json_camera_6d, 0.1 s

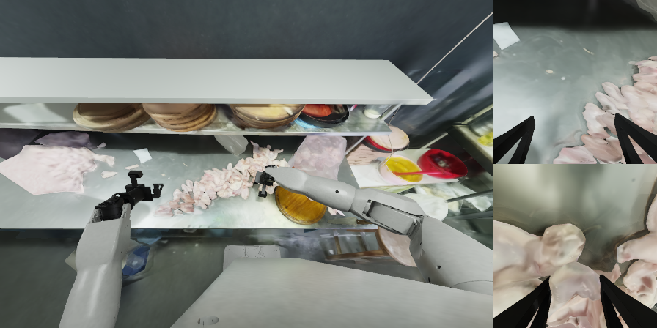R 93 107 854, -10 31 95, -98 -20 -4, 51. L -464 108 679, -1 -24 97, 100 0 1, 89. Base. Head 0 58. Camera 821, 1 -52 -85
{"right": {"position": [0.093, 0.107, 0.854], "rotation": [-0.177, 0.930, -0.322, -0.979, -0.201, -0.042], "gripper": 0.051}, "left": {"position": [-0.464, 0.108, 0.679], "rotation": [0.007, -0.971, -0.237, 1.000, 0.004, 0.015], "gripper": 0.089}, "base": [0.000, 0.000, 0.000], "head": [0.000, 1.018]}

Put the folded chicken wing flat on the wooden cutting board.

{"right": {"position": [0.094, 0.106, 0.852], "rotation": [-0.178, 0.928, -0.327, -0.979, -0.202, -0.041], "gripper": 0.046}, "left": {"position": [-0.464, 0.109, 0.680], "rotation": [0.008, -0.972, -0.236, 1.000, 0.005, 0.016], "gripper": 0.089}, "base": [0.000, 0.000, 0.000], "head": [0.000, 1.019]}
